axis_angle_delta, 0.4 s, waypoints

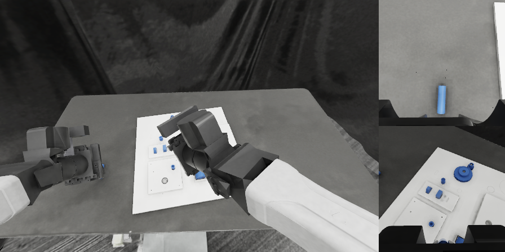R 360 -5 118, 59 41 -69, 57 -82 0, 13. L 364 289 49, 54 10 -84, 16 -99 -2, 48. Camera 157 -11 544, 61 -2 -79, -6 -100 -2

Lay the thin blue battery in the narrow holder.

right position: -2.0 6.0 -2.1; rotation: 0.05 -0.04 1.00 7.0; gripper: 0.0
left position: 0.4 0.0 0.3; rotation: -0.33 -0.55 -0.77 3.9; gripper: 4.9
